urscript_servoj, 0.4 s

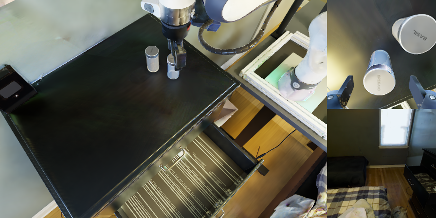R joints -22 7 -10 -94 2 101 -4, 512 -316 84, -2 2 -100, -50 -87 -1, 84. Camera 831 -2 616, -29 -34 -89, -75 66 -1
servoj([-0.3912, 0.1288, -0.1773, -1.6422, 0.0299, 1.7689, -0.0667])
rq_move(12)

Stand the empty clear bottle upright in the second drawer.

servoj([-0.3887, 0.1179, -0.1758, -1.7048, 0.0285, 1.8423, -0.0668])
rq_move(13)
